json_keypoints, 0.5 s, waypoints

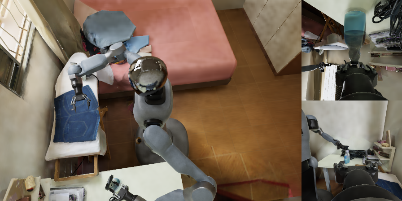R 472 -35 295, -26 94 -21, 96 26 0, 84. L 268 419 215, 84 -50 -19, 51 86 -2, 32. Camera 19 468 1469, -1 -44 -90, -100 2 0
{"right": {"points": [502.8, -148.1, 319.6, 421.9, -48.5, 294.5, 522.0, -21.2, 294.8]}, "left": {"points": [166.7, 479.5, 237.2, 281.2, 441.4, 214.2, 254.5, 396.4, 215.4]}}

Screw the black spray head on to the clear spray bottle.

{"right": {"points": [502.9, -148.1, 319.6, 421.8, -48.5, 294.3, 522.3, -21.2, 294.7]}, "left": {"points": [167.7, 480.7, 228.8, 274.5, 429.5, 207.0, 264.4, 412.2, 207.5]}}
